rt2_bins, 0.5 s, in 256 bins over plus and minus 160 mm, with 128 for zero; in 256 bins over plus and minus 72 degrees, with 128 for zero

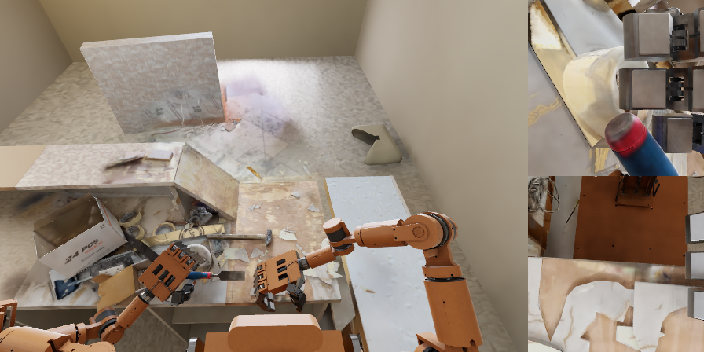R 249 -71 89, -27 -55 -79, -63 -52 57, 81, tips -130 -41 141, -185 -135 130, -162 -164 124, -135 -188 111. L 354 309 105, 20 4 -98, 97 13 20, 13, tips -136 64 125, -132 103 116, -85 106 114, -60 128 102. Camera -61 13 1129, 67 0 -74, -1 -100 -2

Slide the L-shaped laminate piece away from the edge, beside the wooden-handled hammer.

0 127 125 106 132 127 123 76 128 128 128 128 128 128 128 128 128 129 129 128 128 128 128 128 128 128 230 128 128 128 128 128 128 128 128 128 128 128 128
